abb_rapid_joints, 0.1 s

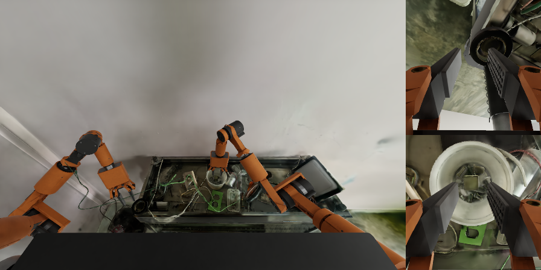R joints 147 -99 -120 -66 19 114 40, 472 -77 107, 10 -1 -99, -9 -100 0, 35. L joints -113 -63 124 -121 -63 122 -89, 309 342 147, -30 -15 -94, 46 -89 0, 33. Torso joints 120. Base. Camera 56 0 795, 73 0 -69, 0 -100 0
T_ROB_R: MoveAbsJ [146.6,-99.2,-120.5,-66.2,19.0,114.3,39.9], vmax, fine, tool0;
T_ROB_R: g_MoveTo 34.8;
T_ROB_L: MoveAbsJ [-112.6,-63.4,124.3,-120.9,-63.1,122.5,-89.0], vmax, fine, tool0;
T_ROB_L: g_MoveTo 32.9;
Set_torso [120.0];
Set_base [0.0,0.0,0.0];

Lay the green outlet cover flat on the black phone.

T_ROB_R: MoveAbsJ [144.8,-99.3,-119.0,-72.2,18.9,120.0,44.1], vmax, fine, tool0;
T_ROB_R: g_MoveTo 35.7;
T_ROB_L: g_MoveTo 34.3;
Set_base [-0.1,0.0,0.0];
